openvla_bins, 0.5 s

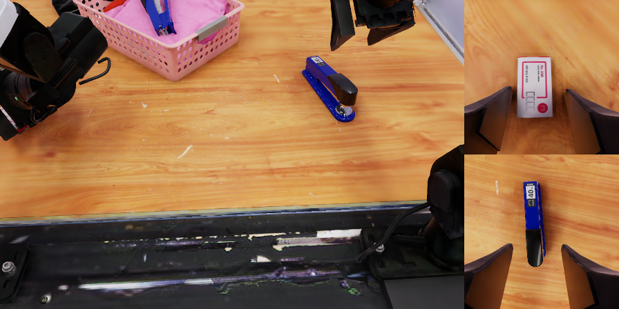R 188 -183 591, -17 4 99, 97 -18 17, 58. L -352 -68 630, -73 -3 68, 55 -61 57, 61. Camera 437, 0 -68 -74

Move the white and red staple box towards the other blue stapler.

128 128 128 128 128 128 171 129 127 129 128 128 128 179
